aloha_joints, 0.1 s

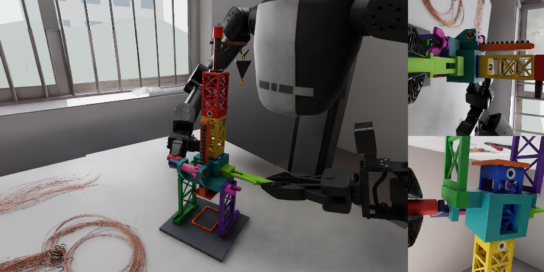R joints -4 -45 40 -92 70 -14 -41, 418 -80 172, 59 78 20, -23 -7 97, 20. L joints 7 80 -43 -109 45 -32 -25, 313 157 174, 34 -91 -24, -94 -35 0, 18. Camera 712 435 479, -57 -73 -38, -79 61 1
[0.122, 1.394, -0.749, -1.903, 0.778, -0.551, -0.444, 0.19, -0.071, -0.790, 0.699, -1.601, 1.219, -0.239, -0.719, 0.21]

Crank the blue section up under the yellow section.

[0.122, 1.394, -0.749, -1.903, 0.778, -0.551, -0.444, 0.03, -0.034, -0.826, 0.639, -1.705, 1.190, -0.248, -0.661, 0.08]
